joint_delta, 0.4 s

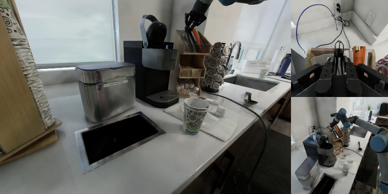R joints -204 -63 57 -127 -90 1, 803 -211 412, 62 -28 -73, -42 -91 -1, 19. Camera 279 493 305, 74 -54 -40, -58 -81 3

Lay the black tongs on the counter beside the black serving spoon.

R500500457544500500481
